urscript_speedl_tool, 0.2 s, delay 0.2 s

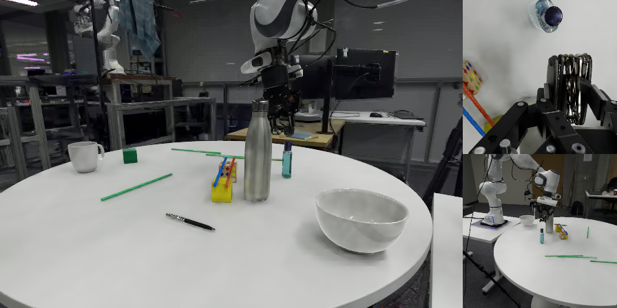R 147 111 777, 17 98 -13, 86 -21 -46, 46. Camera 285, 0 24 97, 100 0 0

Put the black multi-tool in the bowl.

speedl(in_tool([-0.078, 0.107, 0.028, 0.06, 0.06, -0.39]), a=5)
rq_move(240)
